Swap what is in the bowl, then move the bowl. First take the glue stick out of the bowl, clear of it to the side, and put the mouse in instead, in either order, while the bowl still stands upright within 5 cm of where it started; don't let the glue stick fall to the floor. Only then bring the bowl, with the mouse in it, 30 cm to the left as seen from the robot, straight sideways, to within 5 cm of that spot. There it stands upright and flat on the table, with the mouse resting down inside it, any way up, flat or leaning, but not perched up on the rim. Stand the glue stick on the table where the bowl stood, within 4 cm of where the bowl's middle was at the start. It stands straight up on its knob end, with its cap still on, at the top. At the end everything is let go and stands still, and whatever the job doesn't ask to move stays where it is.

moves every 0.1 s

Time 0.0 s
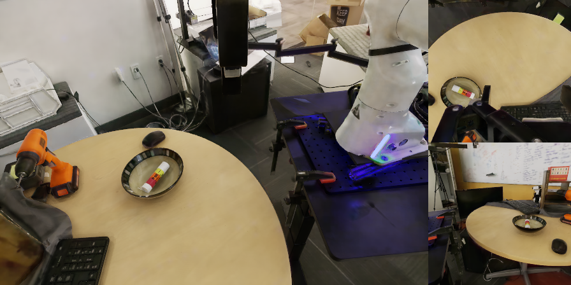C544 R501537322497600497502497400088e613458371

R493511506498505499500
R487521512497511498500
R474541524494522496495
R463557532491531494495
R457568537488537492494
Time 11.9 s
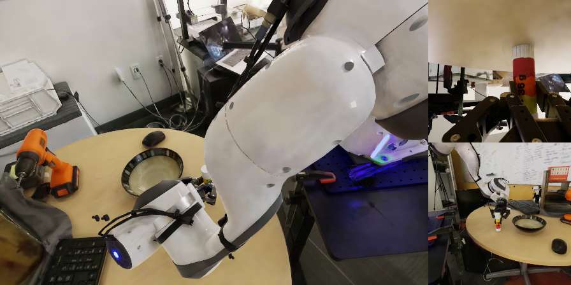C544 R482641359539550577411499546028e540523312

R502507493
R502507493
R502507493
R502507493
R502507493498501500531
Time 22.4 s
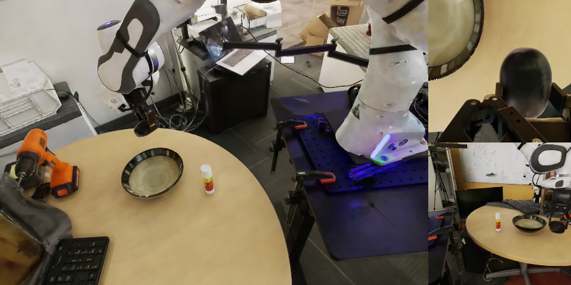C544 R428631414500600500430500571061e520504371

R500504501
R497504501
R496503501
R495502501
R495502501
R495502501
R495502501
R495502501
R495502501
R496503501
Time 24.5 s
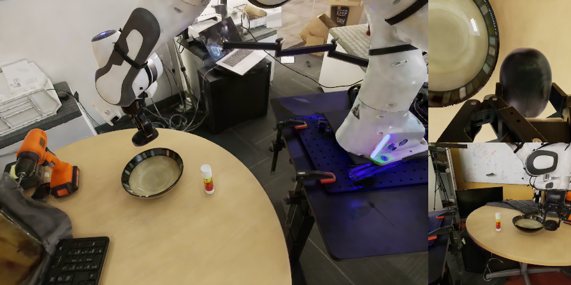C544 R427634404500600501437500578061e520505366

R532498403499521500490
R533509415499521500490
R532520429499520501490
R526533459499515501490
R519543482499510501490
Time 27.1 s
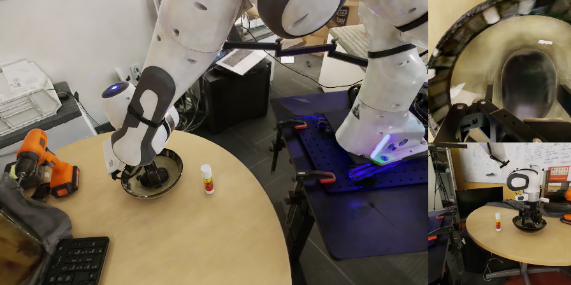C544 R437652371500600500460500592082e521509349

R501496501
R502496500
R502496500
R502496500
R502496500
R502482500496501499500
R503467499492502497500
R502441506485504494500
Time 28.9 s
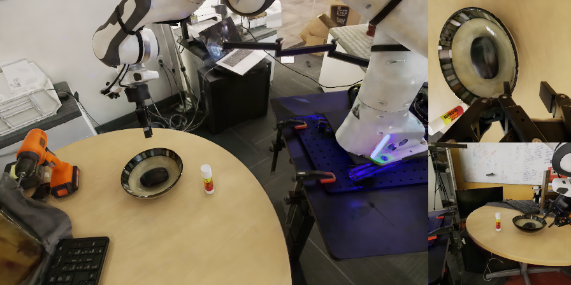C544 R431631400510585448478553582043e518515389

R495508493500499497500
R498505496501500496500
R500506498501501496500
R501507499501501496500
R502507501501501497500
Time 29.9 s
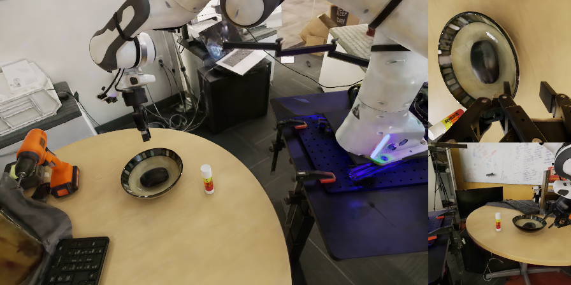C544 R429633398513584448479554582043e517520389

R502499501
R502499500
R502499500
R502499500
hold
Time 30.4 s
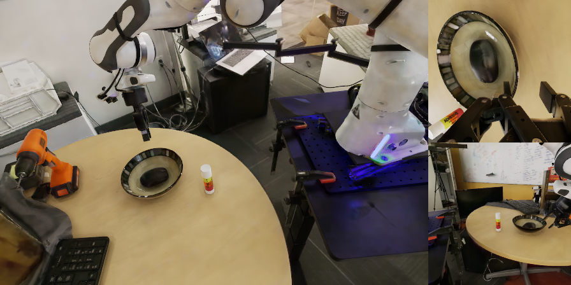C544 R429633399513585448479553582043e517520389

hold
R501499499
R501499499
R501499499
R501499499
R501499499
R501499499
R502505495
R503511490
R505522484
R505530480
R502532482
R500531485
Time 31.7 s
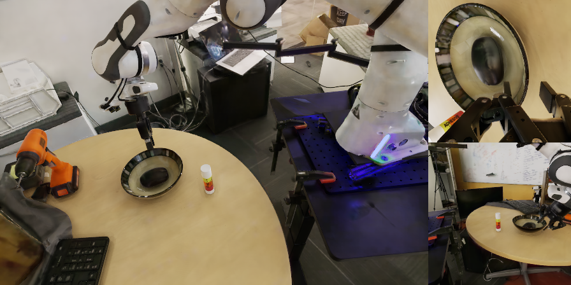C544 R432639393516584448480554582043e516521387

R498526491
R496521494500501503500
R494515498500501503500
R493511499500501504500
R493509500500501504500
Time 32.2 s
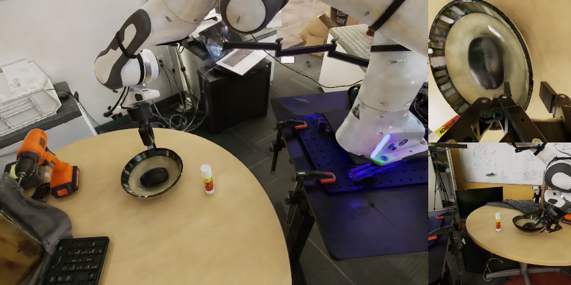C544 R433643391516584449480554582043e516522386

R493508500500501504500
R493508500500501503460
R493508500500501503460
R494507499499501503460
R495506499499501503470
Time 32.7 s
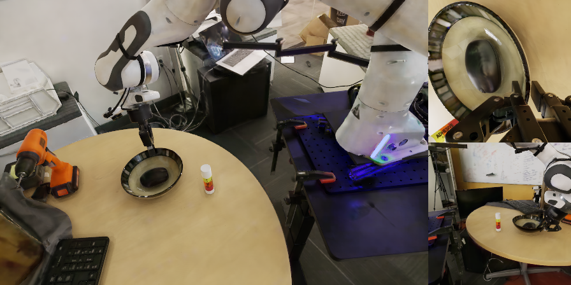C544 R432644391514585449479553582016e516523386

R497504499499500502479
R499501500499500501488
R500500500500500500491
R500500500500500500491
R500500500500500500491
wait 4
R500497500
R500493500
R500486500
R500479500
R500476500
R500473500
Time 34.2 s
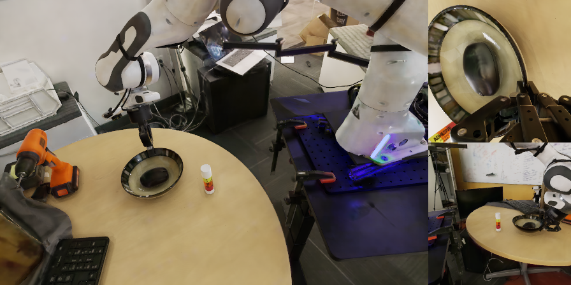C544 R431645391513585449479552583008e516523385

R501473499
R502474498
R503475498
R504477497
R504477497
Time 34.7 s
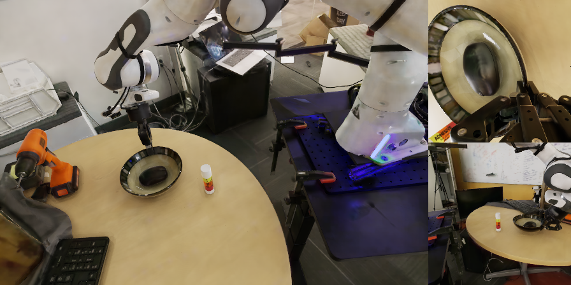C544 R431643391512586450478552583008e516522385

R503478497
R503482498
R504488498
R504496499
R503502500
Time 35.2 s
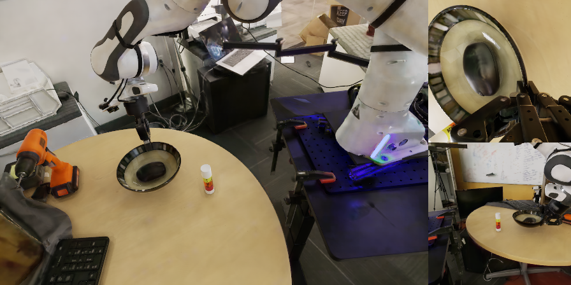C544 R431637391512585448479553582008e517517385

R502505501
R500505501
R498504502
R497503502
R497503502
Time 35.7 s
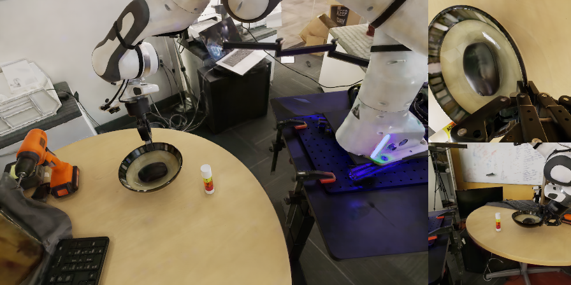C544 R432637391513585448479553582008e517517384

R497502495
R498502488
R499502470
R501502454
R504502435
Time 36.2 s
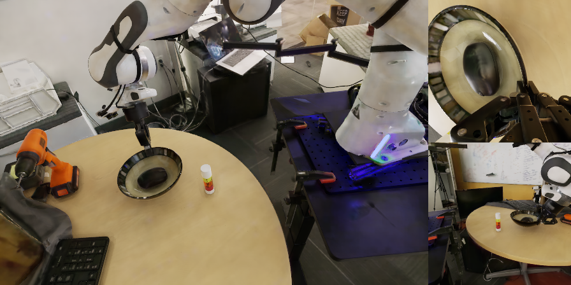C544 R432638385515585449479553582008e517517382

R505499422
R507495415499502502491
R508492413499503502491
R509491415498504503491
R510491417498504503491
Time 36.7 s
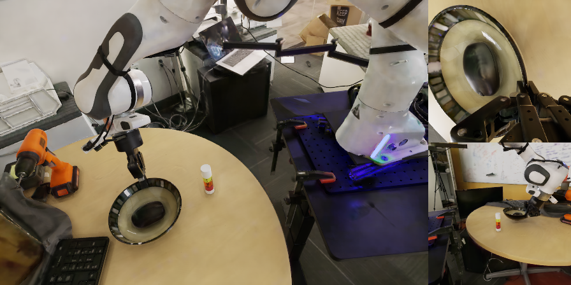C544 R434640351517585450477553582008e517512367

R510491419498504503491
R510492420499504502491
R508496428499504502491
R506500436499504502491
R503507454499504503491
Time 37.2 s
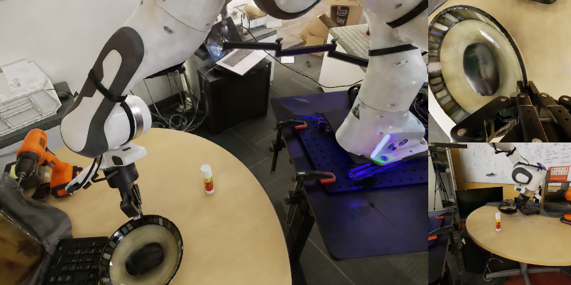C544 R438640322517585450477552582008e520509356

R501513469499505503491
R497516485498505503491
R495517495498505502491
R493515500498504502491
R492511500498504503491
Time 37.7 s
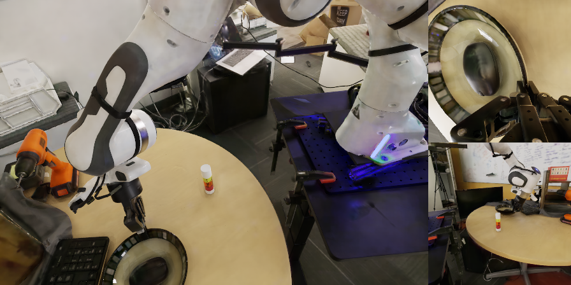C544 R440644317517585451478552582008e520511353

R490506498498504503491
R489504498498503504491
R489504498498503504491
R489504498498503504491
R489504498498503504491
R491504498498502503491
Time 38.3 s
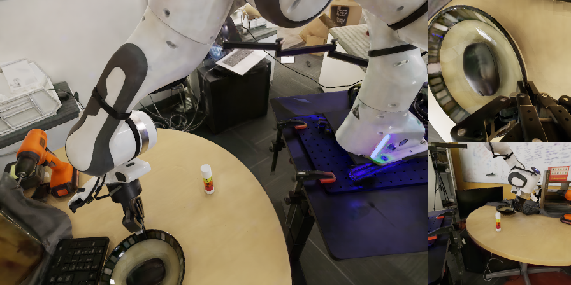C544 R439645317515585450479552583008e520511353

R495504499
R497503500
R497503500
R498503500
R499503500
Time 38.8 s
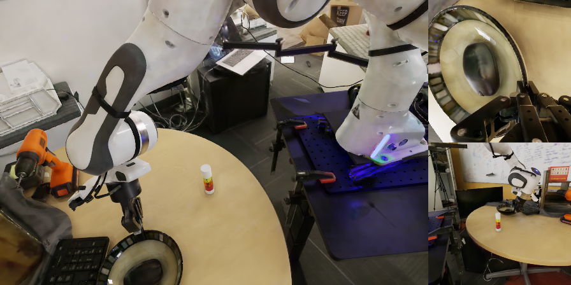C544 R438645316513585448479553582008e519511354

R500503500
R500503500
R501503500
R501503501501500500531
R501503501501500500531
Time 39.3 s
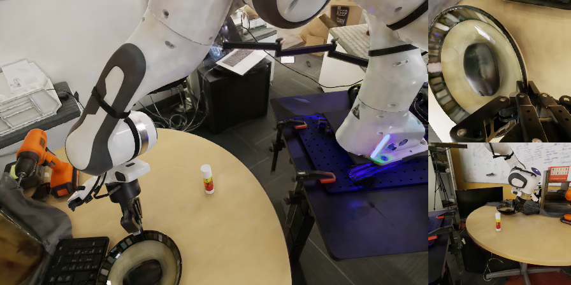C544 R437645316513585448479553582014e519512354

R501503501501500500530
R502503502501500499521
R502501501501500499512
hold
hold
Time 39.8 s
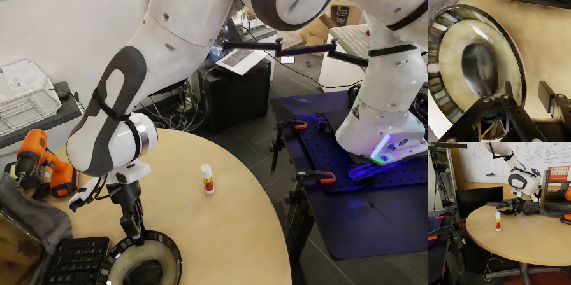C544 R437646316513585448479553582040e519512354

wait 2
R501499501
R502499501
R502499501
R502499501
R500491507503497501500
R499483512505494503500
R499465521508488505500
R501449527511483507500
R515433530511481508500
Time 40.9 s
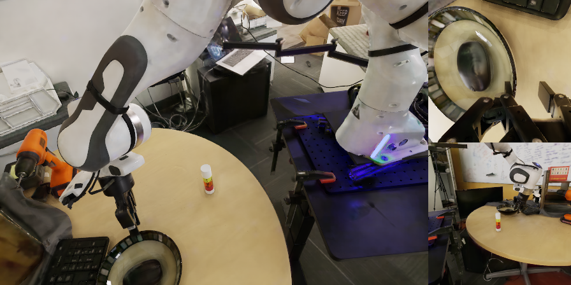C544 R434638322512590458468544584040e522507352

R530425530511481507500
R551429533511480507500
R567436538511479506500
R580455544512478507500
R587471548513478509500
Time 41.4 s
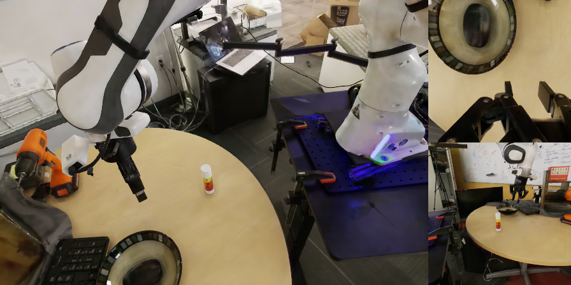C544 R442618332511596474448528580040e533487351

R591486550513477509500
R593495550513477510500
R587501546512477509515
R581504542512477509515
R565503530509481507516
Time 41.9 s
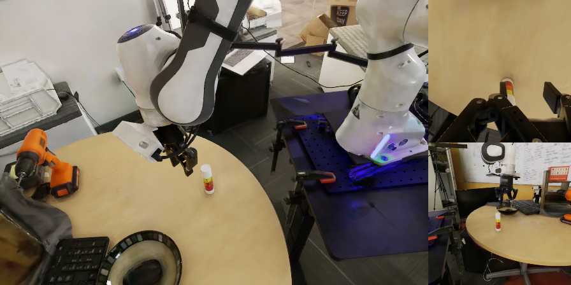C544 R468617350505600495427507568052e550472354

R550501520506485506507
R533498510502489504505
R521496505500492503500
R514494502499494502500
R510494502499495501500
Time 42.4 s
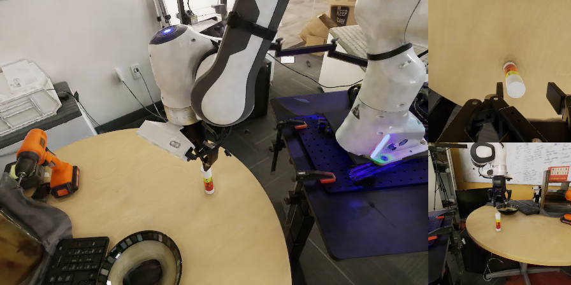C544 R478619355500600500421500561059e555468355

R509495501499496501500
R509495501500496501500
R509496501500497500500
R507497501
R504498500
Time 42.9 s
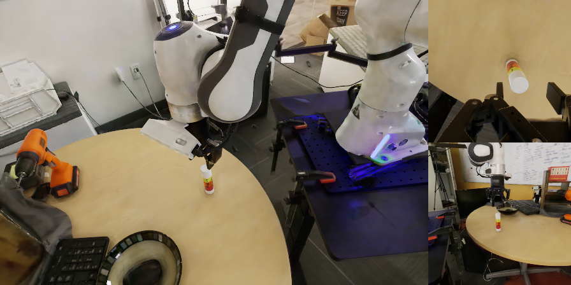C544 R480618355500600500419500558059e557467356

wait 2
R498501500
R498501500
R498501500
R498501500
R498501500
R498501500
R498502500
R498502500
R498502500
R498501500
R498501500
R499502500
R499502500
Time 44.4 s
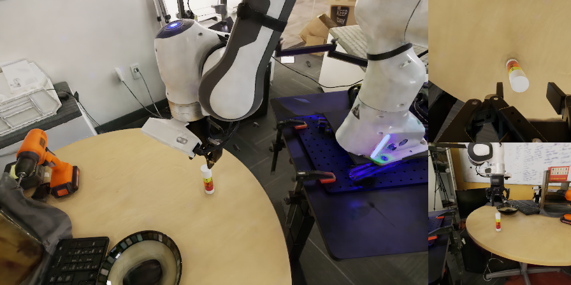C544 R480617355500600500418500558059e558466357

R500502500
hold
hold
R502510502
R504519505
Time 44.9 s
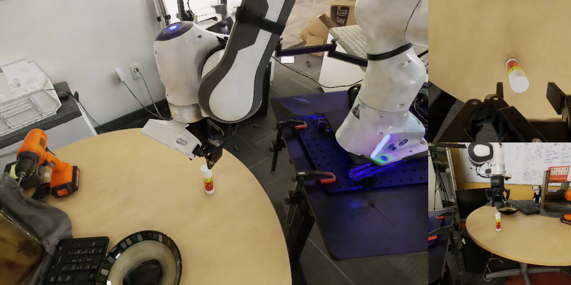C544 R480618356501600501418500558059e556467356

R504536507
R503550507
R502553506
R500551505
R497539502
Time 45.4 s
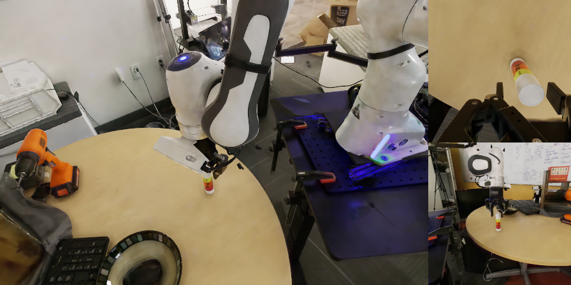C544 R483634358502600502419500559059e547474353

R495527500
R494514499498500502500
R494505499497500502500
R495500499497500502500
R496499500497499502500
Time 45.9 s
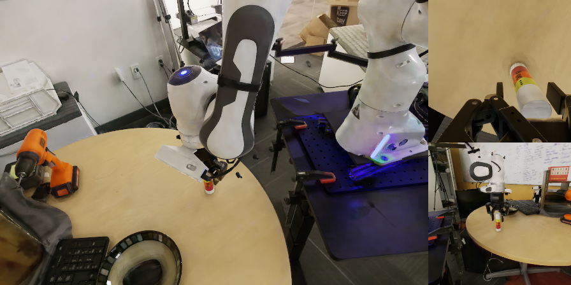C544 R482639358502600502419500559059e542479352

R498499500498499502460
R499499499498500502460
R499499500498500502460
R500499500499500501460
R501499501499500501463
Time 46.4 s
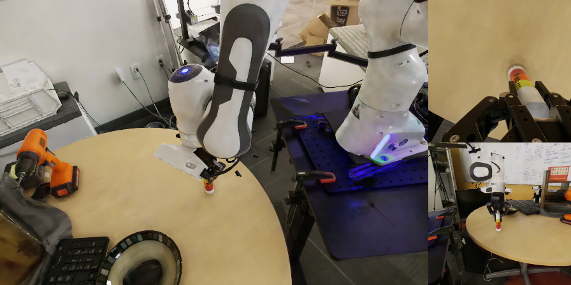C544 R481639358500600500419500558030e541479353

R502499501500500500469
R502499500500500500469
R503499500500500500469
R503499500
R503499500
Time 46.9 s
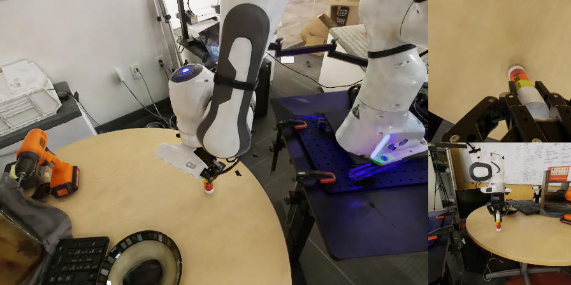C544 R481639358500600500419500558030e541479353

R503499500
R503499500
R503493500
R502488500
R501482500
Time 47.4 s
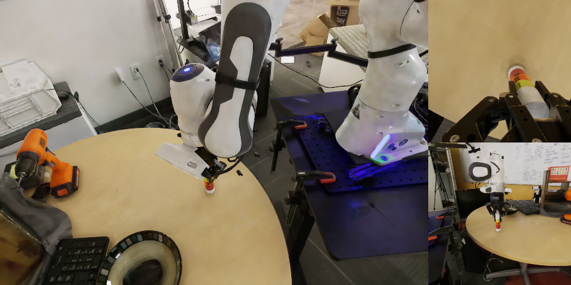C544 R482639358500600500419500558030e541478353

R500477500
R500480499
R502485498
R503490498
R502493499
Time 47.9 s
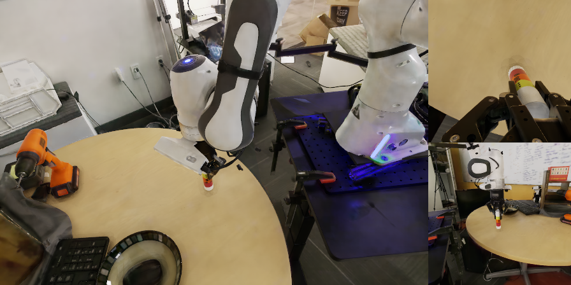C544 R481635358498600499419499559030e545476354

R502494499
R501494499
R500494499
R499496499
R499498499
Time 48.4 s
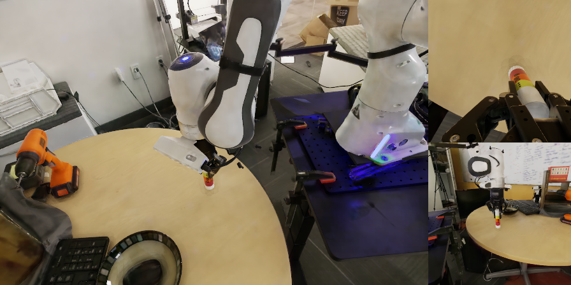C544 R482633358500600500418500558030e546475354

hold
hold
hold
hold
R492501502
R484501504
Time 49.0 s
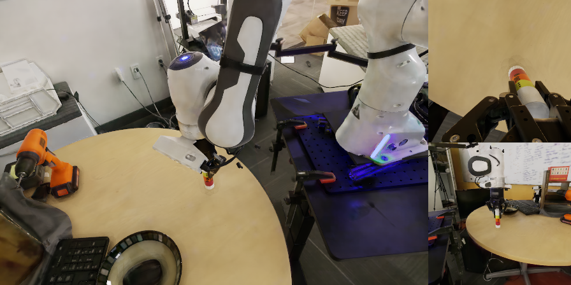C544 R481633358500600500419500558030e546475354

R464501510
R446501515
R431504520
R422508523
R418511525
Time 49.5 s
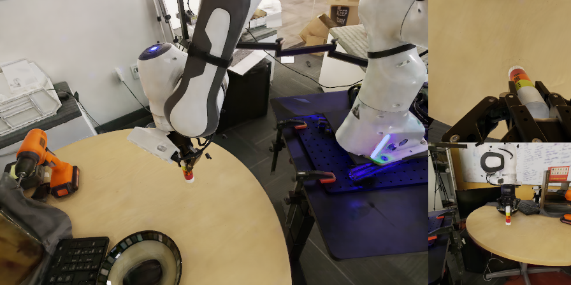C544 R464629363499600499420500560030e541478355

R417514524
R420518522
R424522520501497499490
R445530514501497499490
R464537508500497499490
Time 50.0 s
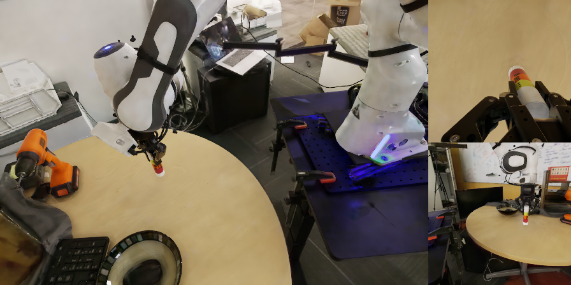C544 R441630370500600501420499560030e531489357

R480537503500497499490
R488534499499497499490
R490526497498497500490
R490519497498498501490
R491514497498498501490
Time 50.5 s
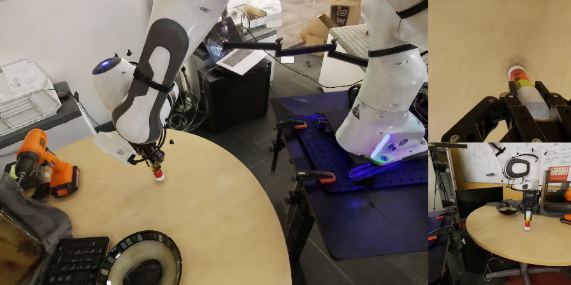C544 R439637371501600502420500560030e527495356

R491512497497498501490
R492512497497498501490
R492512498497498501490
R493511499
R495509499
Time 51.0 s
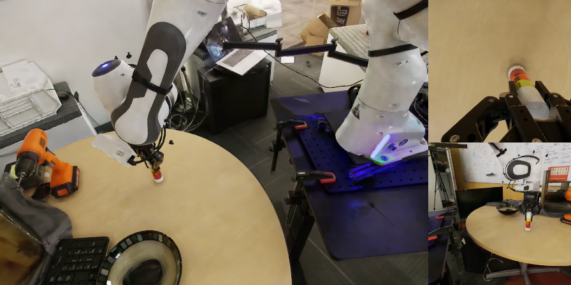C544 R438639371501600501419500558030e525497357

R496505498
R498503497
R500503498
R501503498
R501503499
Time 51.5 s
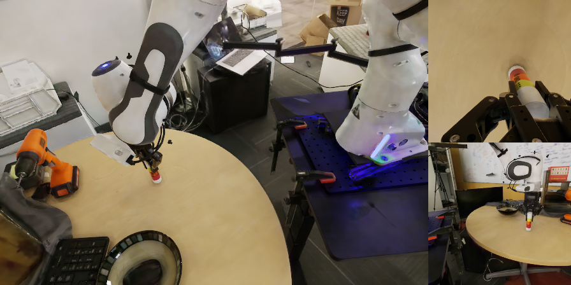C544 R436639371500600500419501558030e525498357

R502503499
R502503499501500500530
R502503499501500500530
R502503499501500500530
R501501500501500500521
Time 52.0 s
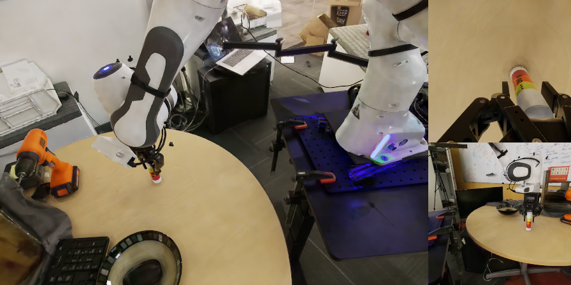C544 R437641370501600500418501558047e524499357

R500497501501501501513
R499495501
R500494500
R501495500
R502495501
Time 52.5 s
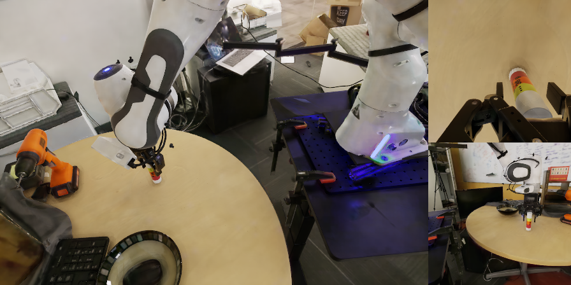C544 R436641371500600500418500558060e524499357

R502496501
R502496501
R503497500
R503497500
R504488500499500499505
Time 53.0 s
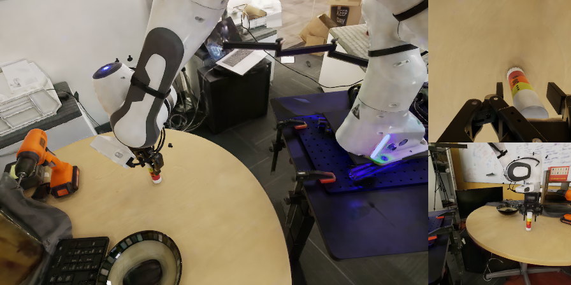C544 R436640371499600501419499558061e525498357

R504478500499500499505
R505459500500500499515
R507443499500499498512
R509436498500499498517
R511436499500499497508
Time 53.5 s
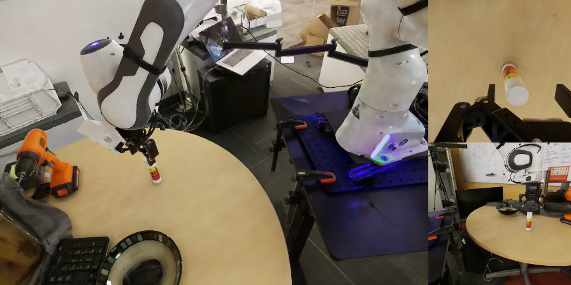C544 R434627370498600500419498559077e529491356

R512451501501499497510
R512467503501499497500
R512484504502499497500
R511496505502499497500
R509501505503499497500
